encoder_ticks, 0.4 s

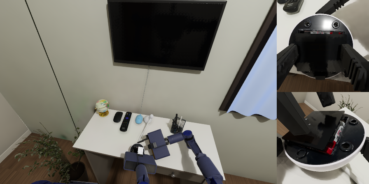R joints -70 94 92 -51 64 89 -138, 462 -36 44, -12 93 -35, 85 27 44, 80. L joints 49 102 9 -72 9 90 -87, 434 -12 67, 80 7 -60, -8 -97 -21, 46. Base. Camera 40 -3 783, 80 -2 -60, -2 -100 1
1251,3112,3097,1466,2779,3066,476,80,2600,3207,2146,1224,2150,3068,1059,46,0,0,2048

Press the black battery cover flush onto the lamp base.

1251,3112,3096,1469,2779,3068,475,66,2600,3208,2146,1223,2150,3068,1059,41,0,0,2048
